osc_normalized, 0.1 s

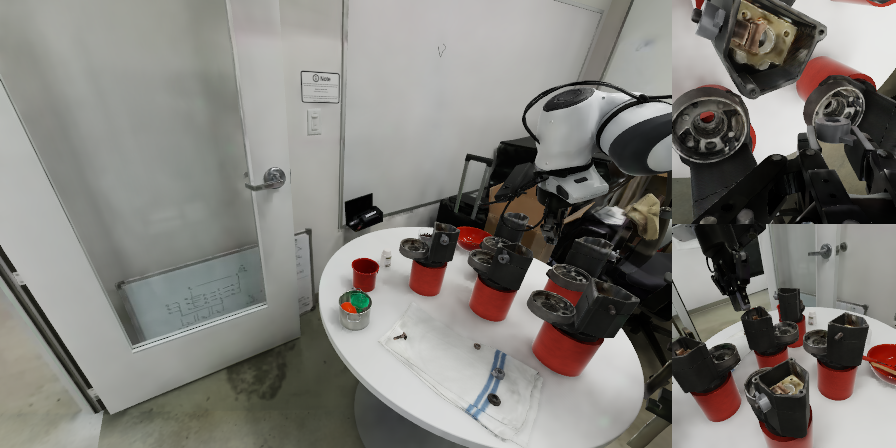R 479 -61 284, -10 -39 -91, 14 -91 38, 22. Camera 333 716 607, 71 -53 -46, -59 -81 2

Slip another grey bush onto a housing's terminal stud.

[0.019, -0.090, -0.014, -0.016, -0.002, -0.001, 1.00]
